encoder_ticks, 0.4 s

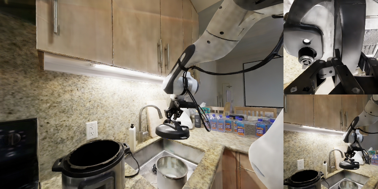R joints -37 -10 2 -137 11 145 -15, 455 -306 403, 30 -10 -95, 46 89 5, 29. Camera 110 327 588, 71 -71 1, -71 -71 -2
1624,1936,2069,485,2172,3700,1880,29

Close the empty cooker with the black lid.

1658,1855,2103,442,2169,3691,1903,0
